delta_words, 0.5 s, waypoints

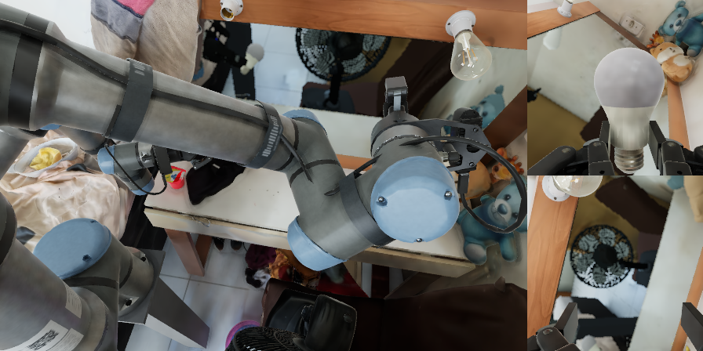R 230 390 402, 29 44 85, 17 85 -50, 87. L -125 640 565, 98 -3 20, 14 82 -55, 35. Camera 913, -1 82 57, 100 1 0

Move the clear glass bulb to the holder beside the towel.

R right 128 up 64 away 46 tipaway 22 ccw 4 tipright 8 L right 0 close 35
